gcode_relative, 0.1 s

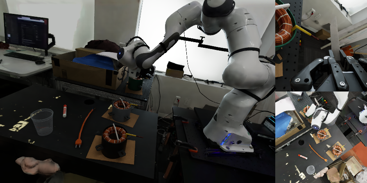R 390 -394 252, -57 -67 -48, -68 7 73, 19. Camera 406 577 572, 6 -90 -44, -98 -14 16

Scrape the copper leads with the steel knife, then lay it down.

G91 G1 X0.6 Y-2.7 Z-0.2 A-0.2 B0.2 C0.0 S0.0
